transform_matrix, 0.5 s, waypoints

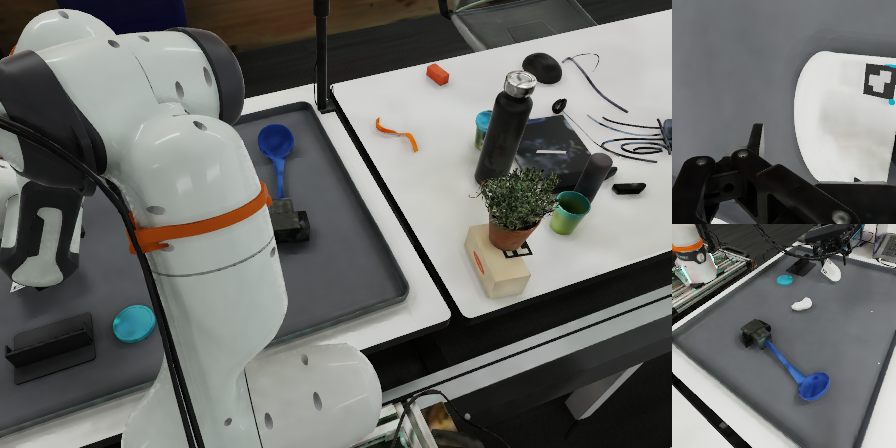R 532 310 53, 33 6 -94, -92 -18 -33, 88. Camera -207 -11 869, 60 -22 -77, -34 -94 0
matrix: 0.191 -0.925 0.330 0.532 -0.982 -0.181 0.060 0.310 0.004 -0.335 -0.942 0.053; gripper: 0.088

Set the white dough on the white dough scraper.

matrix: 0.187 -0.925 0.332 0.499 -0.982 -0.177 0.060 0.300 0.003 -0.337 -0.941 0.047
